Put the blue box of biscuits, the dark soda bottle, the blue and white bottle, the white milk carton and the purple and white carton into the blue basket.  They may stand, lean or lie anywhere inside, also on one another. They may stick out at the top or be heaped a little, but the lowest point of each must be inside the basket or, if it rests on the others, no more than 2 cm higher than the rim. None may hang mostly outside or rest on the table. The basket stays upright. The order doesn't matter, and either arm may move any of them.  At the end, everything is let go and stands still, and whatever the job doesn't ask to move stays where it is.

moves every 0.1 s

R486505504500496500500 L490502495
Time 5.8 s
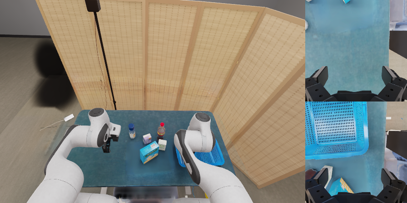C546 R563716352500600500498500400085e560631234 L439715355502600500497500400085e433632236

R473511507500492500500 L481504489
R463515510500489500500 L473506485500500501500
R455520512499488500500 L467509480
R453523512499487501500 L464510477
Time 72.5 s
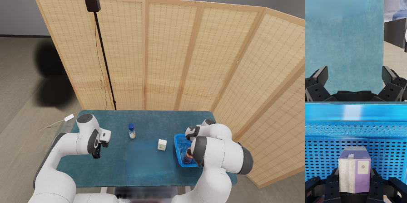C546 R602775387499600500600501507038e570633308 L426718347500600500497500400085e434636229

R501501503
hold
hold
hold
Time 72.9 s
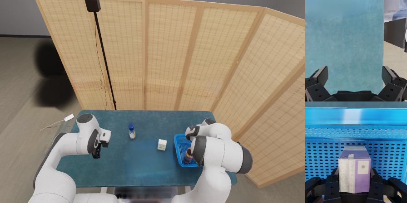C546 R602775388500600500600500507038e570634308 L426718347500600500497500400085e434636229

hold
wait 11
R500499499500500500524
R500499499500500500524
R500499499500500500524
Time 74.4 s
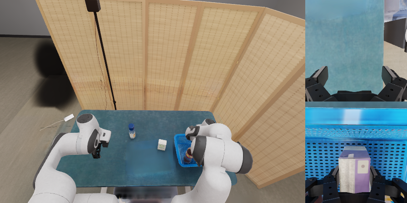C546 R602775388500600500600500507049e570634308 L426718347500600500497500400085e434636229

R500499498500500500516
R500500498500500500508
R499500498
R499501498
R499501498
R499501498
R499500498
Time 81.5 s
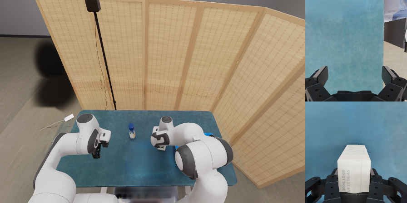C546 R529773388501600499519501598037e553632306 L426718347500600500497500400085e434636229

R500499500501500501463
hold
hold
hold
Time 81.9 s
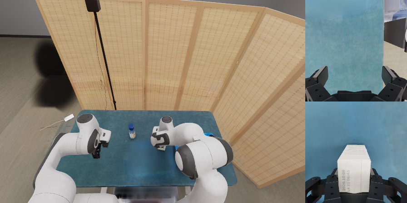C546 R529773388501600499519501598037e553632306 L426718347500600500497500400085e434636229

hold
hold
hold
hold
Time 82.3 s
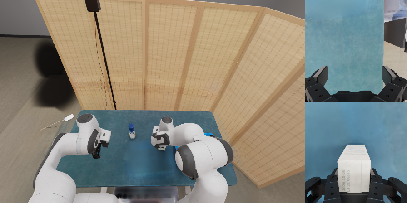C546 R529773388500600500520500598037e553632305 L426718347500600500497500400085e434636229

hold
R499494499
R499490499
R500480499
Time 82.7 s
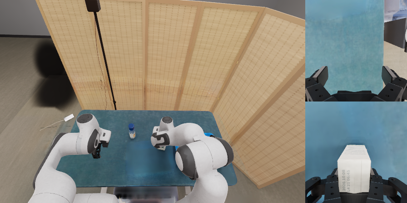C546 R529772388500600500520500598037e553632305 L426718347500600500497500400085e434636229

R500471499
R500457497
R501447495
R501445493497499498490
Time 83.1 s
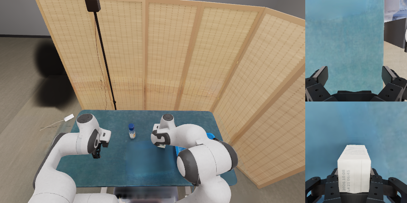C546 R529763389499600502520498598037e554629299 L426718347500600500497500400085e434636229

R501447494497499498490
R501462494497499499490
R501477494497499499490
R501489494496499499490
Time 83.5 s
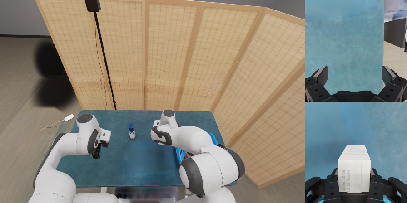C546 R529753389499600503520497598037e554626291 L426718347500600500497500400085e434636229

R501495494496500499490
R501496494496500499490
R501496495496500499490
R501496496496500499490
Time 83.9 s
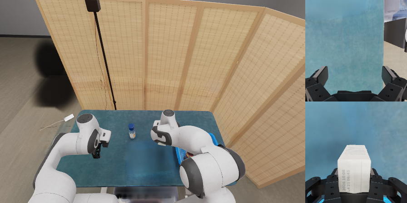C546 R529753388500600501520499598037e554626291 L426718347500600500497500400085e434636229

R500495499
R500496501
R500497501
hold
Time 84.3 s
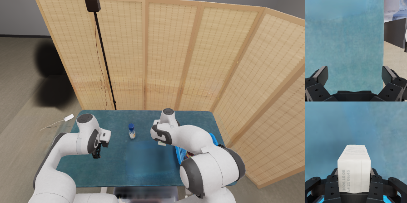C546 R529751388500600499520501598037e554626291 L426718347500600500497500400085e434636229

hold
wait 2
R508488499501505500490
R515476499501511500490
R525465499501518500490
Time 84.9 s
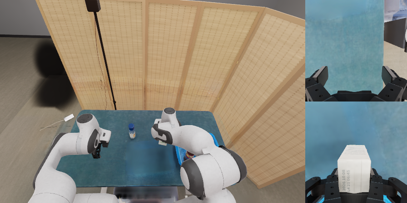C546 R531749388500600499524501597037e555625289 L426718347500600500497500400085e434636229

R531458499501524499490
R534463498501527499490
R534470498501529499490
R533481497501529499490
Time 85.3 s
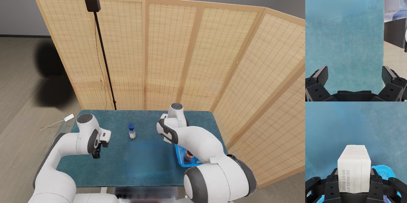C546 R541737388500600500546500589037e557624281 L426718347500600500497500400085e434636229

R533489497500529500490
R533495497500529500490
R534498497500530500490
R534500497500530499490
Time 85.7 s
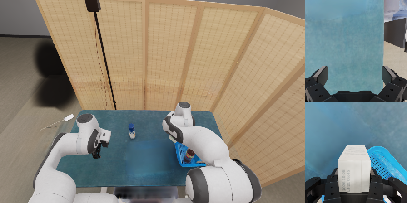C546 R551735388499600500568501573037e558623279 L426718347500600500497500400085e434636229

R533501496500530499490
R533502495500529499490
R534503495500529499490
R534505495500529499490
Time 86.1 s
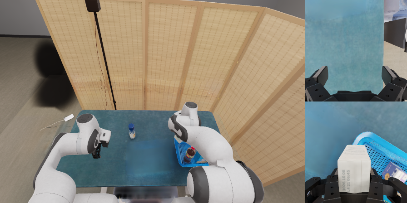C546 R561735388499600499585501552037e559623279 L426718347500600500497500400085e434636229

R535507495500529499490
R535515496500529499490
R534523497501529498490
R529535499501525498490
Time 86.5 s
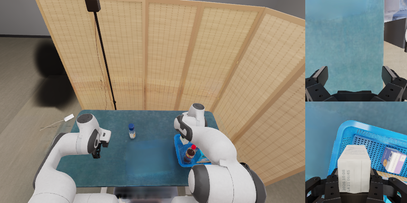C546 R571737386498600498596502528037e560624280 L426718347500600500497500400085e434636229

R524546502502522498490
R521552503501518498490
R515556504501514498490
R511555505502510498490
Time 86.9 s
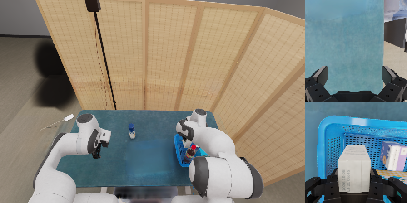C546 R577750385498600498599502513037e562625286 L426718347500600500497500400085e434636229

R507551506502507498490
R505544505502505498490
R504530505502504498490
R504525505502504498490
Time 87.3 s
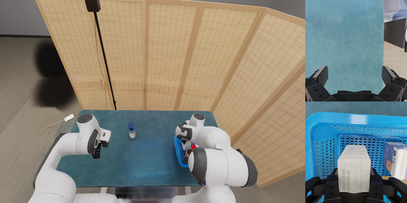C546 R578761385498600497599502511037e564627294 L426718347500600500497500400085e434636229

R504521505503504498490
R504521505503503498490
R503521504503503498490
R503520503502503498490
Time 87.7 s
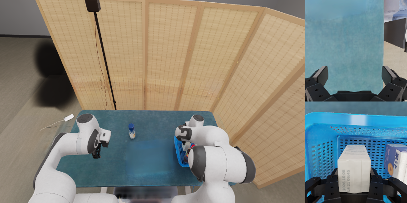C546 R578765386498600498599502510037e564628297 L426718347500600500497500400085e434636229

R503518503502503498490
R503517503502503498490
R503516504503503498490
R503516504503503498490
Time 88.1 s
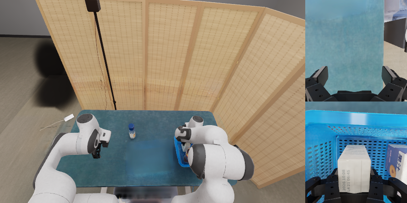C546 R578768386498600497599502510037e565629299 L426718347500600500497500400085e434636229

R503513503503503498490
R503511502502503498490
R503509502502503498490
R503507503503503498490
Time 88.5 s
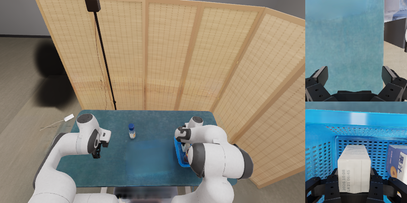C546 R578769386498600497599502510037e565629300 L426718347500600500497500400085e434636229

R503507503503503498490
R503507503503503498490
R502507501502502498490
R501505500
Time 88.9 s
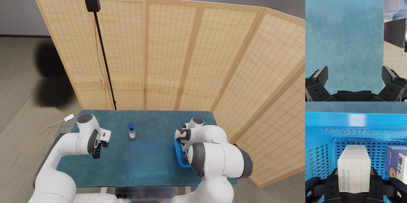C546 R579770386499600500600501507037e565630301 L426718347500600500497500400085e434636229

R500503500
hold
hold
hold
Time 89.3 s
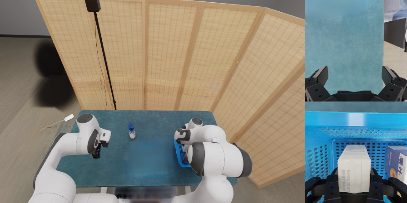C546 R578771386500600500600500507037e565630302 L426718347500600500497500400085e434636229

hold
hold
hold
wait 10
R500499500500500500525
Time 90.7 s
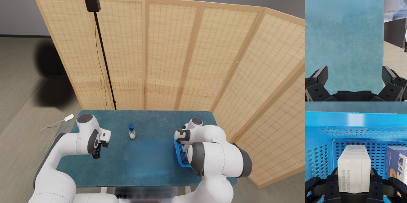C546 R578771386500600500600500507037e565630301 L426718347500600500497500400085e434636229

R500499500500500500525
R500499500499500500525
R500500499499500500518
R500502498499500500509
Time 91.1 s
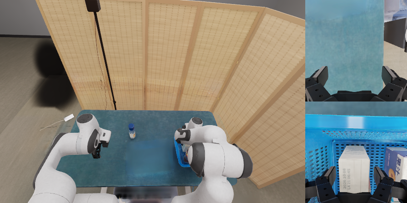C546 R579770387500600501600500507062e565629301 L426718347500600500497500400085e434636229

R499504497
R499504497
R499504497
R499503498
R500503498
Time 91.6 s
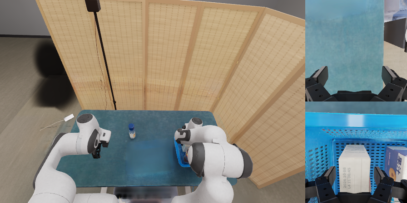C546 R579770386500600500600500508062e565629301 L426718347500600500497500400085e434636229

R500502499
hold
R500486501
R500471501
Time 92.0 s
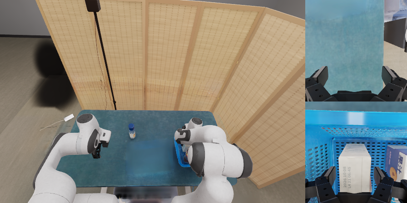C546 R578770386500600499600500507062e564629300 L426718347500600500497500400085e434636229

R496449502
R492431504
R479436506501499500523
R467447507501499500523
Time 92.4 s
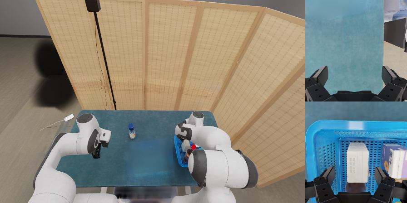C546 R576755387500600499600500507070e563626292 L426718347500600500497500400085e434636229

R459463507501499500520
R454477508500499500511
R453485510
R454488511
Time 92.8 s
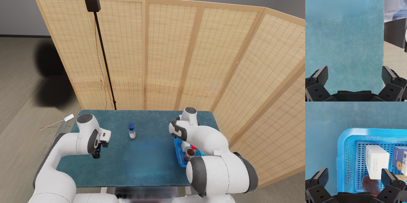C546 R562748389501600499600500508085e560625287 L426718347500600500497500400085e434636229

R468491509
R468491511500499501500
R466492512
R458492515
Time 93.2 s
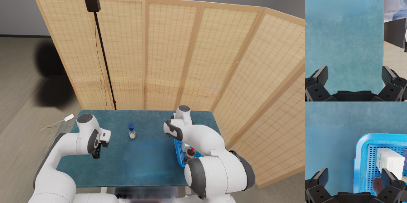C546 R552746391501600500600499509085e558625288 L426718347500600500497500400085e434636229

R466494513
R463494513500499501500
R462494514
R457493515
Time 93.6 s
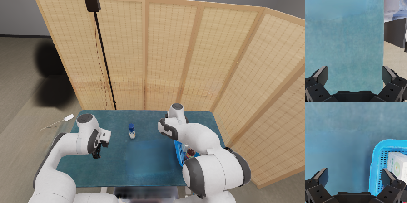C546 R541744394500600500600500510085e557626289 L426718347500600500497500400085e434636229

R466494513
R464494514499499500500
R463494514
R457493516499498500500
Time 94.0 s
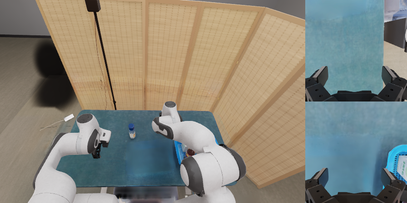C546 R531742396501600500599499510085e555626292 L426718347500600500497500400085e434636229

R466494514
R464494514
R462494515
R456493517
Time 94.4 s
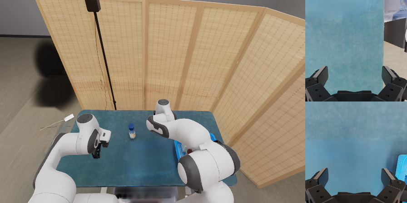C546 R520741399501600500599499511085e553628296 L426718347500600500497500400085e434636229

R465494514
R462494514
R461494515500499501500
R455493517
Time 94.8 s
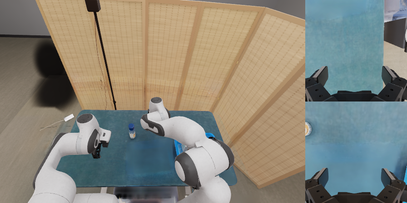C546 R509739401501600500599499511085e551629299 L426718347500600500497500400085e434636229

R465494514
R462494514499498500500
R460494515
R454492517
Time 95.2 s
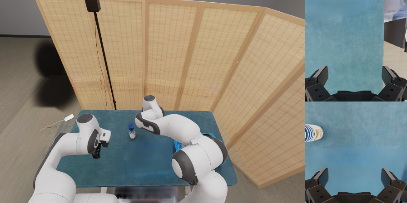C546 R499738404501600500599499513085e548631304 L426718347500600500497500400085e434636229

R463494514
R461495515
R459495516
R453494517500499501500
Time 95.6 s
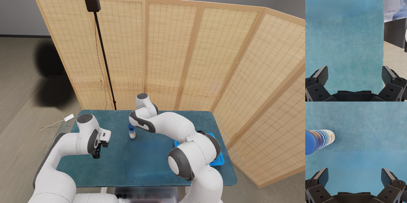C546 R488737406501600500599499513085e545634308 L426718347500600500497500400085e434636229

R462494514
R460497514
R459499515499498501500
R456500516
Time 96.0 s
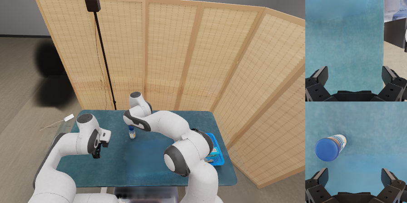C546 R477736409501600501599499514085e541638313 L426718347500600500497500400085e434636229

R462500515
R469507513
R477512511
R482514510
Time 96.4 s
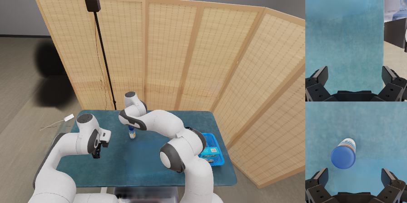C546 R470739411502600500599498514085e537643317 L426718347500600500497500400085e434636229

R485513508
R485510508
R486507508
R486505508
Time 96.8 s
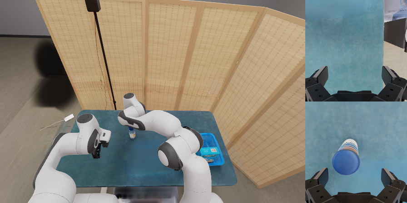C546 R468743411502600499599498514085e536645320 L426718347500600500497500400085e434636229

R486505508
R487505508
R487504508
R488502508501499503500
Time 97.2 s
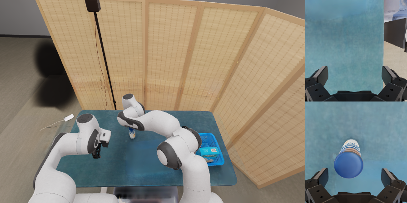C546 R467746412503600498599498514085e535647321 L426718347500600500497500400085e434636229

R489500508502499503500
R490498507502499503500
R491497507502499503500
R491497507502499503500
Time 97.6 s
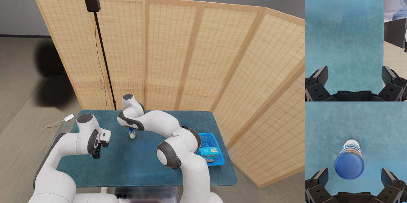C546 R466746412502600498599498514085e534647322 L426718347500600500497500400085e434636229

R491497507502499503500
R492498506
R494499504
R496500502
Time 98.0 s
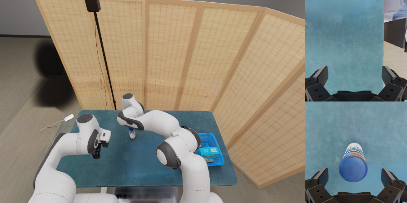C546 R464745413501600500599499514085e534648322 L426718347500600500497500400085e434636229

R498500501
hold
hold
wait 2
R501504499500499500492
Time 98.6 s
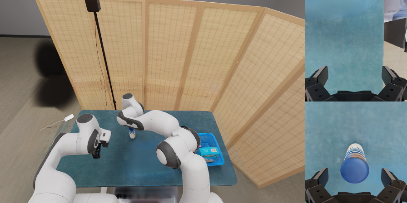C546 R464745414500600500599500514085e534648322 L426718347500600500497500400085e434636229

R501509499499499500492
R501520499499499500495
R501530499
R501530499
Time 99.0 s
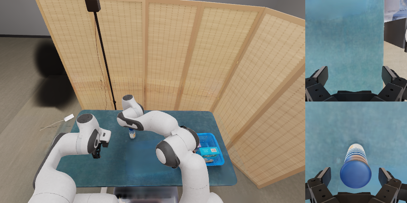C546 R463750414500600499599501515077e534650324 L426718347500600500497500400085e434636229

R502526499
R504515499501499499460
R505506499501499499460
R505501498501500499460
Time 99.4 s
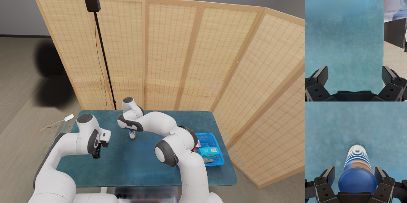C546 R463756414499600498599501515059e533652326 L426718347500600500497500400085e434636229

R505499498501500499460
R505499498501500499460
R505499498501500499460
R505499498501500499460
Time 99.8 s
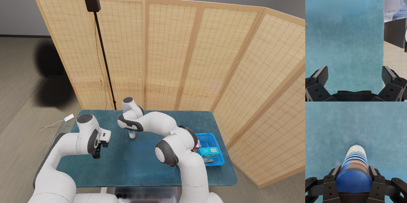C546 R463756414499600498599501515043e533652326 L426718347500600500497500400085e434636229

R505499498501500499460
R505499498501500499460
R505499498
R505499499
